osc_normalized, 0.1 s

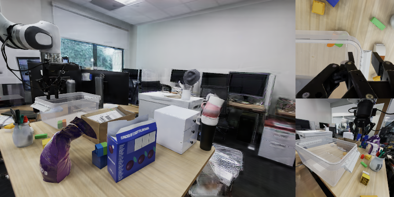R 444 226 188, -1 5 -100, -100 -10 1, 36. Camera 143 -584 359, 80 56 -21, 59 -81 6

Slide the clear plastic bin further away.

[-0.008, 0.036, 0.001, -0.005, -0.005, -0.003, 0.19]
